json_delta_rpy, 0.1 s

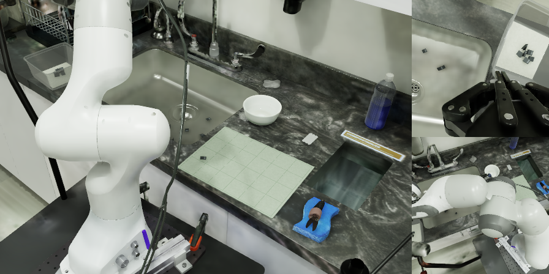R 437 558 131, -19 8 -98, -17 98 12, 5. Camera -439 -544 830, 64 44 -63, 57 -82 1

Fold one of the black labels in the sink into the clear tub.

{"arm": {"position": {"x": -8.2, "y": 15.4, "z": -14.0}, "rotation": {"roll": -0.1, "pitch": 0.5, "yaw": -1.8}, "grip": 0.00}}
